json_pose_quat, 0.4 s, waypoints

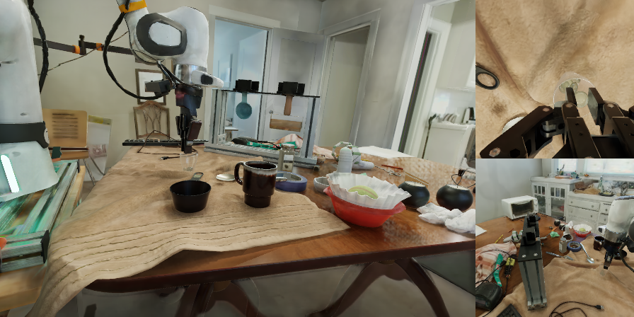R 374 -9 79, -2 0 -100, -9 100 1, 17. Camera 195 -650 210, 46 86 -22, 89 -46 8
{"arm": {"position": [0.374, -0.009, 0.079], "rotation": [0.011, 0.045, -0.999, -0.003], "gripper": 0.017}}

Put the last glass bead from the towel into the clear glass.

{"arm": {"position": [0.380, -0.012, 0.083], "rotation": [-0.001, 0.036, -0.999, 0.001], "gripper": 0.000}}
